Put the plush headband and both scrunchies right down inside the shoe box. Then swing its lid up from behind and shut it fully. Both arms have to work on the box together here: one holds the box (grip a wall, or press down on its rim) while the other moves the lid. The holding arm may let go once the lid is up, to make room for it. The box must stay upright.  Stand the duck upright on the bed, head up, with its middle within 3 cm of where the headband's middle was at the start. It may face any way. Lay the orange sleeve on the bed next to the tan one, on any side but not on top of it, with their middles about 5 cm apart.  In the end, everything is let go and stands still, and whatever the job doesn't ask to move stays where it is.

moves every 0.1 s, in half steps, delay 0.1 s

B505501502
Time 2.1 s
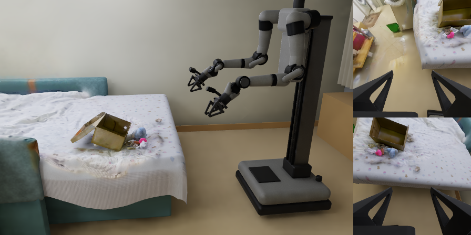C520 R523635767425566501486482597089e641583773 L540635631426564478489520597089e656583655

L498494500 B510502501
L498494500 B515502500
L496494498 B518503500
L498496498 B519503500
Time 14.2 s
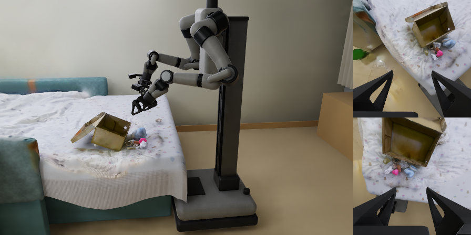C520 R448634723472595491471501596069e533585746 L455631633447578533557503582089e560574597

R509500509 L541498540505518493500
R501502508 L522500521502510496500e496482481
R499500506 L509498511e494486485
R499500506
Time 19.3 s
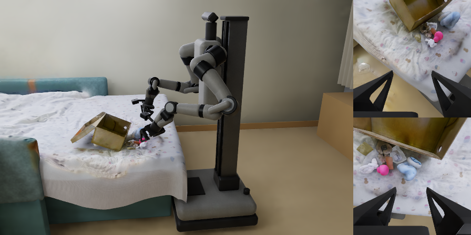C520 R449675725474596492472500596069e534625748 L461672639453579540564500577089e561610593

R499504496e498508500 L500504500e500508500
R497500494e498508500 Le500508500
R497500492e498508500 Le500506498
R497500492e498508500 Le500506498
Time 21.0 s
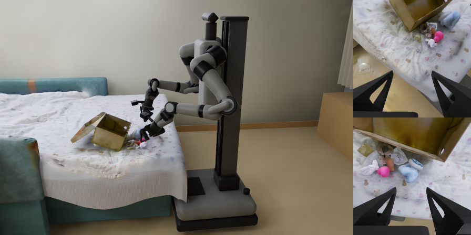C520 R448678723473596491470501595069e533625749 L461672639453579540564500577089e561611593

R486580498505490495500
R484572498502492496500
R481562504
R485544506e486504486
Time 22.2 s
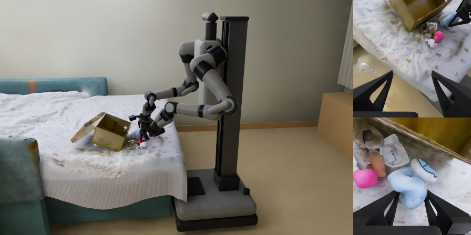C520 R445700721477597490464501593052e526623748 L461672639453579540564500577089e561611593

R498502504502500500490
R499502504500500500490
R500502502500500500495
R502502500500500500495
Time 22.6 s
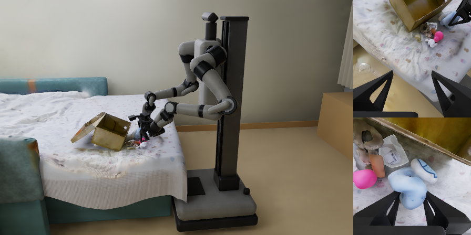C520 R445699721477597491464500593048e526623748 L461672639453579540564500577089e561611593

R504478499500500500495
R506454501500500500505
R504430502
R503422508502504502500
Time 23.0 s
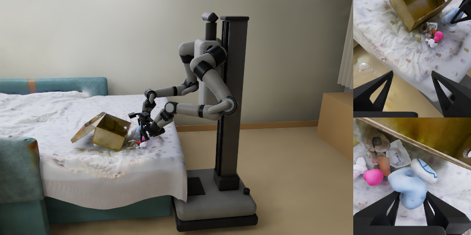C520 R445693720477597490464501593048e527623748 L461672639453579540564500577089e561611593

R498422504499514510500
R500432502494522513500
R507454493493518509500
R505468495495514507500
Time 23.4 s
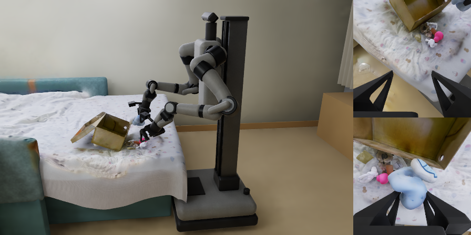C520 R443677722468594492473499596048e531626745 L461672639453579540564500577089e561611593

R502486496498508504500
R504498499
R506502501
R506502503
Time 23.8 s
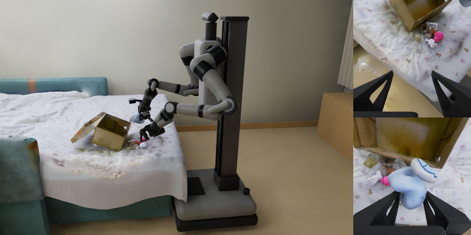C520 R443674721465593491478501597048e533628742 L461672639453579540564500577089e561611593

R504502502
R504502502
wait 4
R463486507497512508500
R424472513494522515500
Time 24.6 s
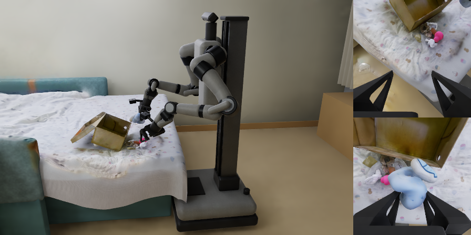C520 R443674721465593492479501598048e532628740 L461672639453579540564500577089e561611593

R385474516493530523500
R363480515493532527500
R390536506496520518500e439494444
R418582498499508508500e447490457
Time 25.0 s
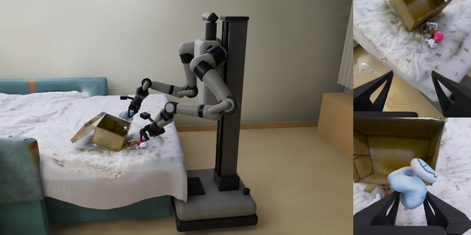C520 R422671725451587496498503600048e523628732 L461672639453579540564500577089e561611593

R445606487
R451602488
R457566492
R463538491
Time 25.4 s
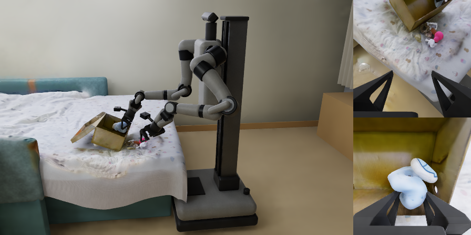C520 R412694725452587497501504600048e513625726 L461672639453579540564500577089e561611593

R472518494499498506515
R485510494499498504515
R492502499500500502510e495500489
R494502499e497502490
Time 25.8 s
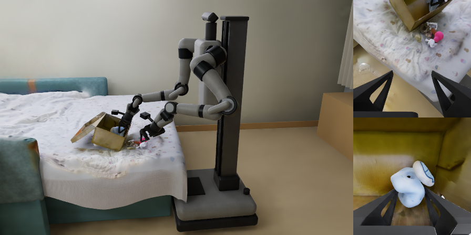C520 R408696724450586497500504600061e509623725 L461672639453579540564500577089e561611593

R496502498
R499502496
hold
hold
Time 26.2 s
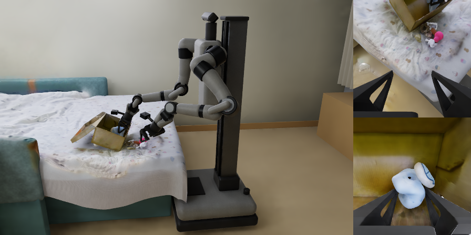C520 R408696724449586497501504600061e509623724 L461672639453579540564500577089e561611593

R514470500
R530440502
R547412508
R565408512
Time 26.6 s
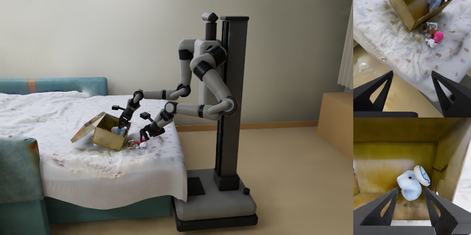C520 R410686724448585496501505600061e514625725 L461672639453579540564500577089e561611593

R581440543501506492500
R590474572500514488500
R599508597502520484500
R597522591500518484500
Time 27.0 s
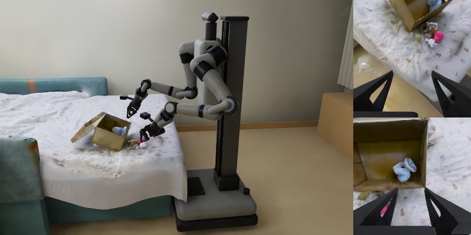C520 R425674734452588499508505600061e525629727 L461672639453579539564500577089e562611593

R591522590500516484500
R589518592500516486500
R587516590500518486500
R589518590498518486500
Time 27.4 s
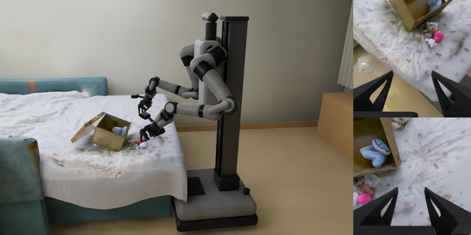C520 R443677754461592505522504597061e535630731 L461672639453579539564500577089e562611593

R588516588498516486500
R587516590500516486500
R575514578500514488500
R568514569500514488500
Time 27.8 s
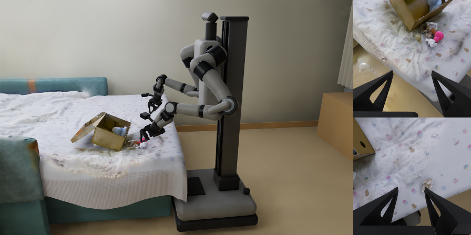C520 R460680773470595509535502594061e542630736 L461672639453579539564500577089e562611593

R550512547497510490500
R536510533497506492500
R518506516
R511504509
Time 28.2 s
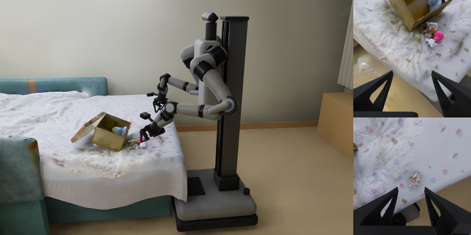C520 R468681782476597509541502591061e545629740 L461672639453579539564500577089e561611593

R506502499
R506502501
R506504503
R504502502
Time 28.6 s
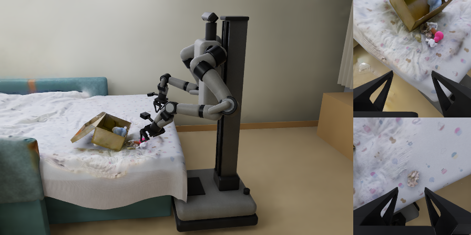C520 R469682782476597509541501591061e545628741 L461672639453579539564500577089e561611593

hold
hold
hold
hold
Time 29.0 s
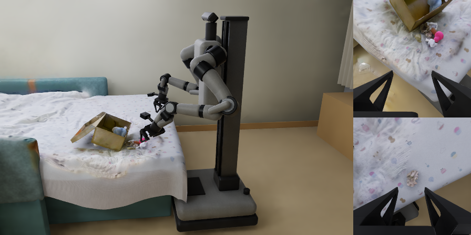C520 R469682782477597510541501591061e546628741 L461672639453579539564500577089e561611593

R502538500502502500500
R506574501502506500500
R502596496500506500500
R494594497
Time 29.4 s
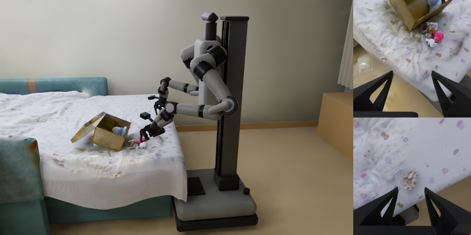C520 R471691784478597511544499590061e545629740 L461672639453579539564500577089e561611593

R486568502
R478544501
R478518501501500504495
R484504498499500504495
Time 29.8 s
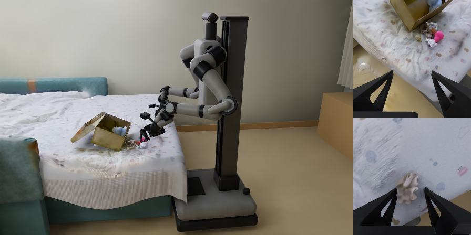C520 R471704785479597512545499589060e543629739 L461672639453579539564500577089e561611593

R490502497500498502492
R493502495500498502492
R491504495500500502492
R491504493500500502492
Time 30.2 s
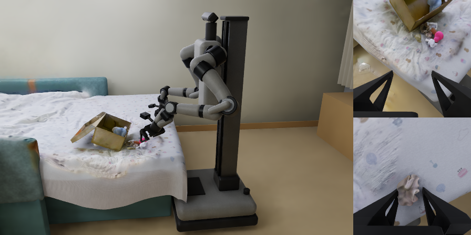C520 R470704785479597512545499589049e543629739 L461672639453579539564500577089e561611593

R492502497500498502492
R496502498500498502492
R498502500500500502492
R496500499502500500492
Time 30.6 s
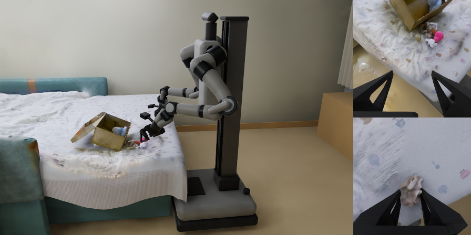C520 R469704784478597511545500589037e542629739 L461672639453579539564500577089e561611593

R498500500500500500492
R500500500500500500492
R500502500500500500495
R500500500500500500495
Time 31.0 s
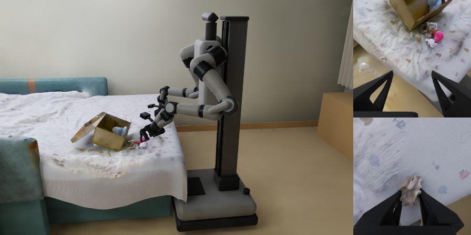C520 R469704784478597511545500589034e542629739 L461672639453579539564500577089e561611593

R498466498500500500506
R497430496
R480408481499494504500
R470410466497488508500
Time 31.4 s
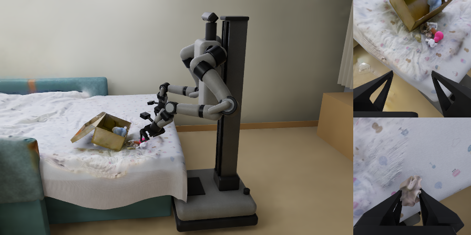C520 R467692783477597511543500590034e543629739 L461672639453579539564500577089e561611593

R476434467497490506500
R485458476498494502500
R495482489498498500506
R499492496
